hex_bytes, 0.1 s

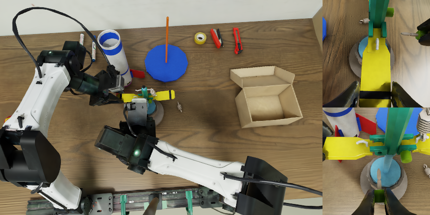R -70 654 211, -2 63 77, 100 -1 3, 10. L -141 652 275, 70 71 -5, 1 -7 -100, 29. Camera 835, 0 94 34, 100 0 0

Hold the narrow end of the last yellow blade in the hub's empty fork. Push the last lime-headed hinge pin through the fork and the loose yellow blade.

800800800800800800FFF7FA8037FD800800800FFF
